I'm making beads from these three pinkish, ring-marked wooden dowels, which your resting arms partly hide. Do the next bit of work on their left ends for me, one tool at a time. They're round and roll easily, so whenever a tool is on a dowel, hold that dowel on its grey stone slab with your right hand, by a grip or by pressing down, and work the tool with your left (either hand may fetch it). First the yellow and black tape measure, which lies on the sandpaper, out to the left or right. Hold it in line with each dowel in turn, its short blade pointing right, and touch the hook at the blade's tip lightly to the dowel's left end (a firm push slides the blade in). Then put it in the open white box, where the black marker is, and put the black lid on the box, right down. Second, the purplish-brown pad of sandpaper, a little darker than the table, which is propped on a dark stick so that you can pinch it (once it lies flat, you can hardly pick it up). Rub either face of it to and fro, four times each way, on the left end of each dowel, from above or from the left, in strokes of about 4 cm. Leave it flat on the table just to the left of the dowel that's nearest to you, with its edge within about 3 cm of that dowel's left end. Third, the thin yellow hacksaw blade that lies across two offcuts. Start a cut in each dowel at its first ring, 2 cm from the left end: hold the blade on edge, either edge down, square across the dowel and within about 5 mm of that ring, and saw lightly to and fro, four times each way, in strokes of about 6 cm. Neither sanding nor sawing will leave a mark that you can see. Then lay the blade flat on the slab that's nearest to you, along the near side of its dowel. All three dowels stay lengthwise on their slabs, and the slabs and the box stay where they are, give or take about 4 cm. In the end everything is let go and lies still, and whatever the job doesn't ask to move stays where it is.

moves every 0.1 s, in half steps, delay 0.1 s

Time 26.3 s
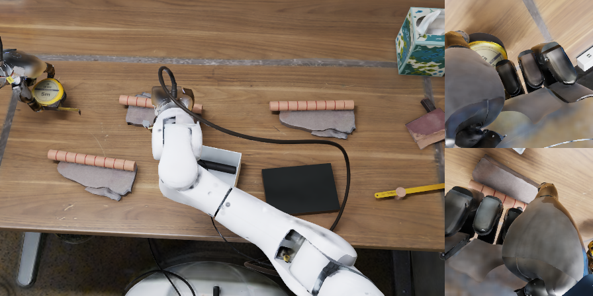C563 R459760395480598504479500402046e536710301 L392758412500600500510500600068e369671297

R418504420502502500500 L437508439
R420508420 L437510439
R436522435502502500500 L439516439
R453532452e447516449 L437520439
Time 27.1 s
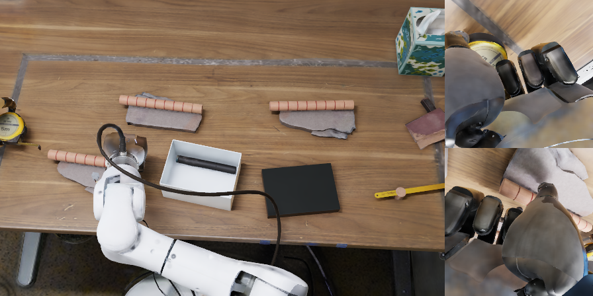C563 R440771375480598504478500403046e520714288 L374766395500600500510500599068e363667286

R502504508 L496520496
R502498508 L498508496
R503494510 L498504496
R502494508 L498502496
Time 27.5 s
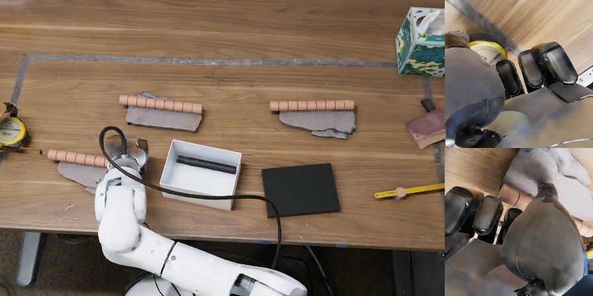C563 R440772375480598504478500403046e519714287 L373768395500600500510500599068e363669286

R502494508 L498502498
R502494508 L498502498
R500494508
R500496506
R500496504
hold
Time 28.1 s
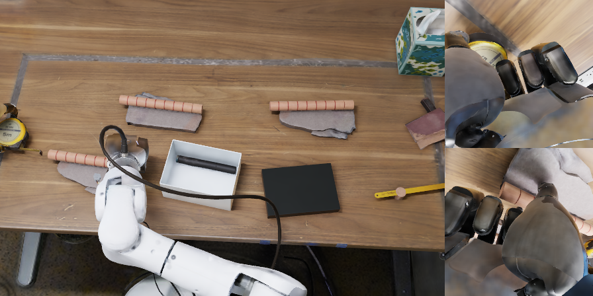C563 R440771376480598505477500403046e519714287 L373769394500600500510500599068e363669286

hold
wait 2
R500498500498502500462 L502502498
R498496502498502500462 L508504498
R498496502500500500489 L512502497
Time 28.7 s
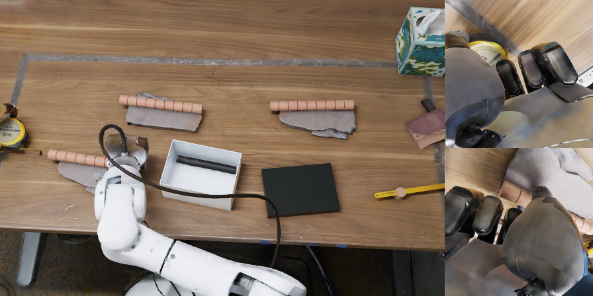C563 R440771376480598505477500403019e519714288 L373769394500600500510500600068e363669286

R500500502500500500494 L516500497
R502504500500500500494 L512500497
R500504500500500500494 L512500497
R500504498500500500504 L508500498
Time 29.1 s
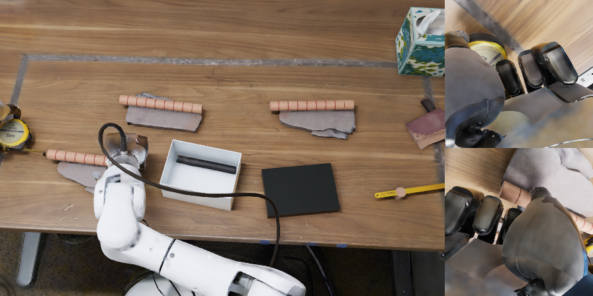C563 R440771377480598505477501403019e519714287 L375769394500600500510500599068e363668286

R500504496e493502490 L504498500
R500504496
R498504496
R498502498
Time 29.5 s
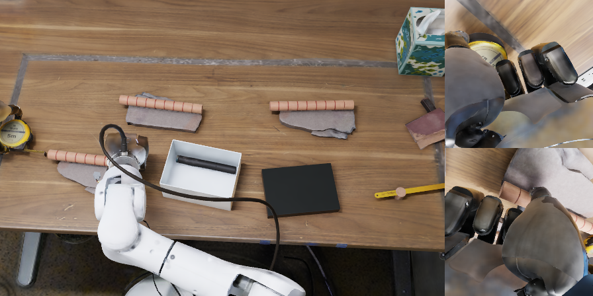C563 R440771377480598505477501403019e519714287 L376769394500600500510500599068e363668286

hold
hold
hold
hold
hold
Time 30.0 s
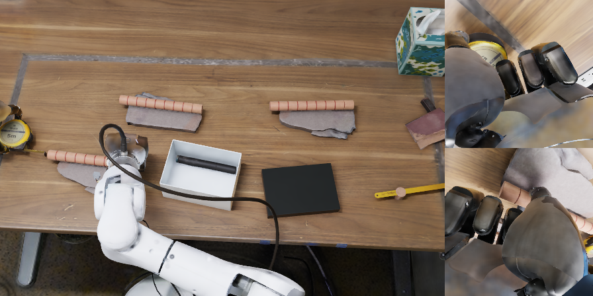C563 R440771377480598505477500403019e518714287 L376769394500600500510500599068e363668285

hold
L506500498
L512498495500496500490
L516500495
L518502495
L510502497
